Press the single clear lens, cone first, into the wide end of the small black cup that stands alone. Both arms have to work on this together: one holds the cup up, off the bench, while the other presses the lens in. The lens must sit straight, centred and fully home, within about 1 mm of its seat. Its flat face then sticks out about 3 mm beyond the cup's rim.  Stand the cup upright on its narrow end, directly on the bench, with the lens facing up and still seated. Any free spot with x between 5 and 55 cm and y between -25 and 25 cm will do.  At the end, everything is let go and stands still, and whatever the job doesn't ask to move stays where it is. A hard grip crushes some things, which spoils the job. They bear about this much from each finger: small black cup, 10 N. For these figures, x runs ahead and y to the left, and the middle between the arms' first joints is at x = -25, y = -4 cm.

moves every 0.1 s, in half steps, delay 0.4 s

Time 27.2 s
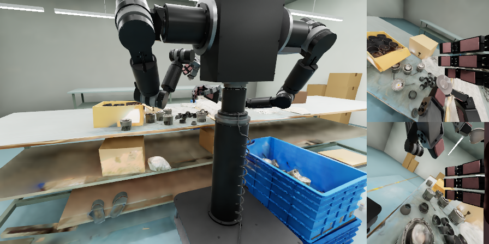C516 R530541578429445457432541560054e664542529 L513506583552581526524515404034e471532476

R483550487551510468500 Le486500503
R483552487551508468500
R483556487551506468500
R486560489551504468500
R486562489551502470500e477504475
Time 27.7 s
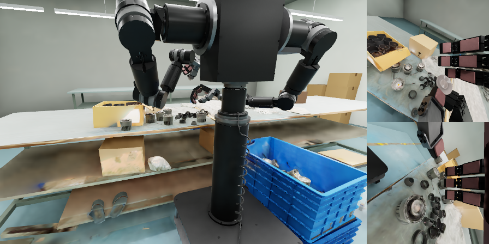C516 R527554575413495451451521584054e664543524 L513506583552581526524515404034e470532477

R488558491543502474500e473502473
R492554494533502479500
R496552496516500489500
R498548496
R500534500
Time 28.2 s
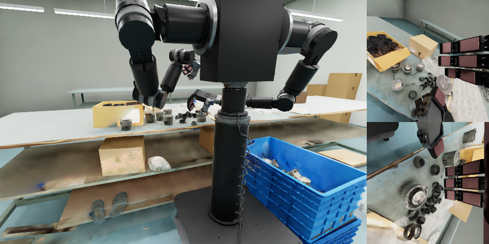C516 R523569573416540462456493590054e661544520 L513506583552581526524515404034e470532477

R500520500
R500510500
hold
hold
hold
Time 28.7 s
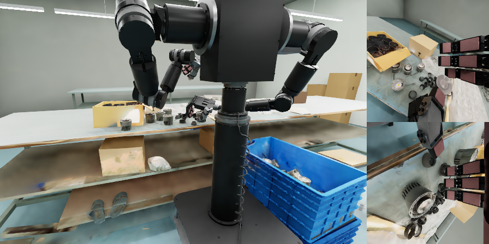C516 R523581572419550468456486589054e656544517 L513506583552581526524515404034e469532477

R502508502
R506516502
R508526500
R508532500
R504526502
R500520502
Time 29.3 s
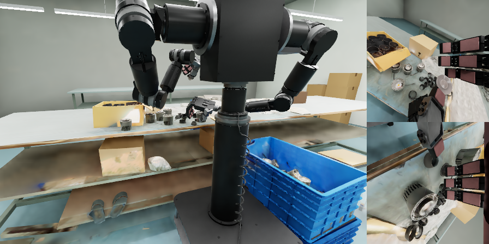C516 R523583572419550468456487589054e654544516 L513506583552581526524515404034e469532477

R500514500
R500508500
hold
hold
hold
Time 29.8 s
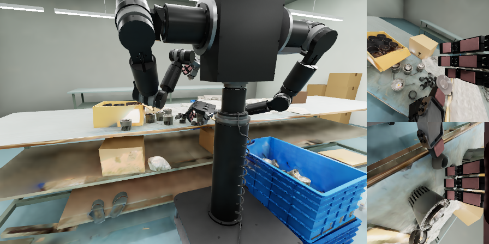C516 R524590572419550468456487589054e652543516 L513506583552581526524515404034e469532477

hold
R500502500
R500504500
R500504500
R500504500
R500506500
R500506500
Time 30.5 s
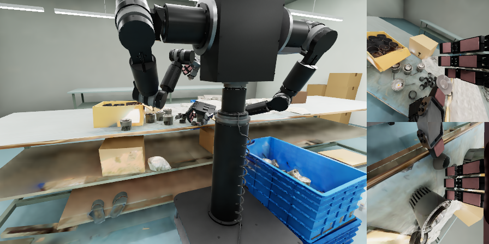C516 R524591572419549467456487589054e651543516 L513506583552581526524515404034e469532477

hold
hold
hold
R500498500
R502496500
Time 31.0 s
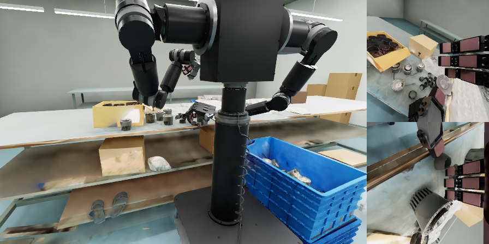C516 R524592572419549467456487589054e651543516 L513506583552581526524515404034e469532477

hold
hold
R500500498500500500483
R500500498500500500483
hold
hold
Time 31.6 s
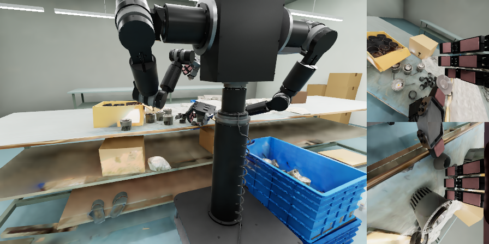C516 R524591572419549468456487589054e651543516 L513506583552581526524515404034e469532477

hold
R500486500
R500470500
R500436500
R500406500
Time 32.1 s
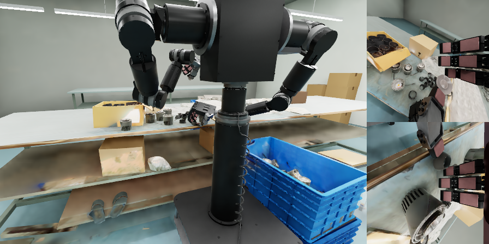C516 R524591572419549468456487589038e652543516 L513506583552581526524515404034e469532477

R502444500
R502490500
hold
hold
hold
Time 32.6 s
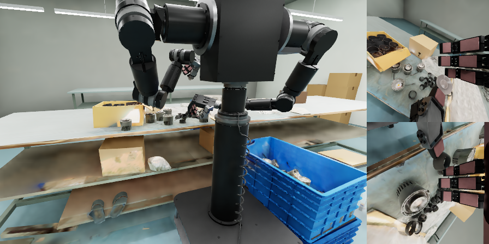C516 R524576572419549467456487589038e659544517 L513506583552581526524515404034e469532477

R502484500490500506500
R502470502479500513500
R508456506467500519500
R510442508457500526500
R514436511453500530500
R516434511449498532500
R519440513449496532500
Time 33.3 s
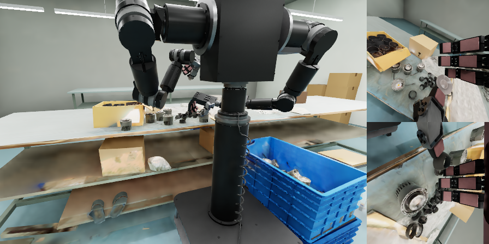C516 R525570572415535460456498590038e661544518 L513506583552581526524515404034e469532477

R519442515449494534500
R519446515447492532500
R517450517447490530500
R515454517447490530500
R513458515447490528500
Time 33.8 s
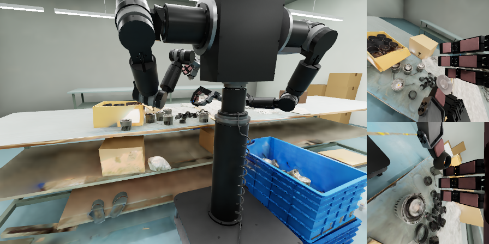C516 R529554574413489452450525583038e665544521 L513506583552581526524515404034e469532477

R509464516447488528500
R505466516447486528500
R499470514447486524500
R497474514447484522500
R493476512445484522500
